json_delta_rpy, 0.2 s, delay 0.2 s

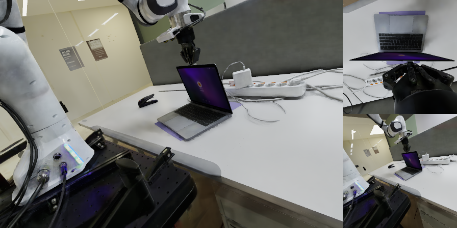R 558 -101 195, 1 2 -100, 32 95 2, 0. Camera -30 -608 320, 57 74 -35, 68 -67 -31

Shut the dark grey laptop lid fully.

{"arm": {"position": {"x": -20.5, "y": 6.7, "z": -12.2}}}
